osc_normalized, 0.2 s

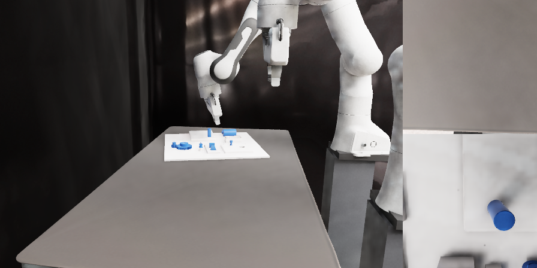R 521 -333 95, -21 -5 -98, 24 -97 0, 32. L 331 255 315, 1 -2 -100, 3 -100 2, 78. Camera 381 1052 374, 14 -96 -23, -99 -15 0

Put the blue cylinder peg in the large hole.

[0.036, -0.040, 0.013, 0.000, 0.000, 0.000, 0.18, 0.000, 0.000, 0.000, 0.000, 0.000, 0.000, -1.00]
